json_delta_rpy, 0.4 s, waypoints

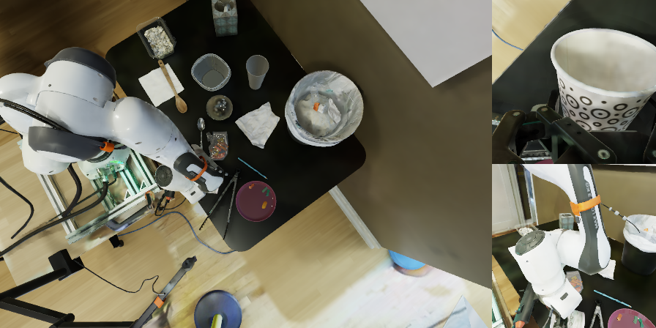R 263 -325 33, 19 -17 -97, 66 75 0, 81. Camera 383 -440 1104, 8 10 -99, 86 -52 2

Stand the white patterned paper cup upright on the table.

{"arm": {"position": {"x": -0.1, "y": 0.0, "z": 0.2}, "rotation": {"roll": -0.1, "pitch": -0.1, "yaw": 0.0}, "grip": 0.94}}
